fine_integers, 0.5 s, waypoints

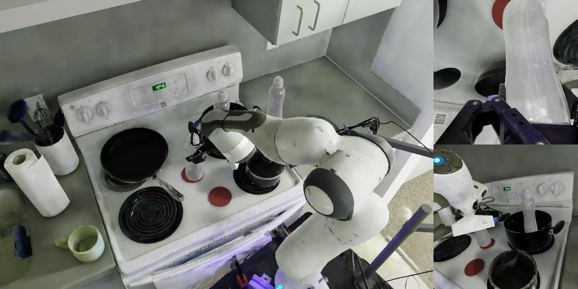R 524 55 142, 56 41 -72, -55 84 5, 67. Camera -173 477 1147, 51 -39 -76, -61 -79 0
52434,5498,14172,-6614,23059,3356,6707

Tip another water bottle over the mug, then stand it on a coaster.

54074,6254,14881,-7304,22562,3130,2773
